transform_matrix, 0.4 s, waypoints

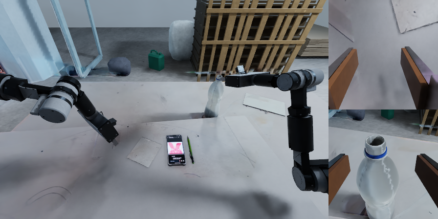R 806 -311 262, 88 22 -42, 24 -97 0, 56. L 546 213 116, 16 -16 -97, -66 -75 1, 37. Base. Head 0 39. Camera 128 0 621, 77 0 -63, 0 -100 0
right matrix: 0.410 0.243 0.879 0.806 0.105 -0.970 0.220 -0.311 0.906 0.002 -0.423 0.262; gripper: 0.056
left matrix: 0.729 -0.664 0.164 0.546 -0.646 -0.748 -0.155 0.213 0.226 0.007 -0.974 0.116; gripper: 0.037
base: 0.000 0.000 0.000
head: -0.001 0.681

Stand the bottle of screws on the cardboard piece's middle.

right matrix: 0.409 0.245 0.879 0.806 0.105 -0.970 0.221 -0.311 0.906 0.002 -0.422 0.262; gripper: 0.055
left matrix: 0.622 -0.765 0.166 0.526 -0.738 -0.644 -0.201 0.260 0.261 0.003 -0.965 0.121; gripper: 0.036
base: 0.000 0.000 0.001
head: 0.000 0.679
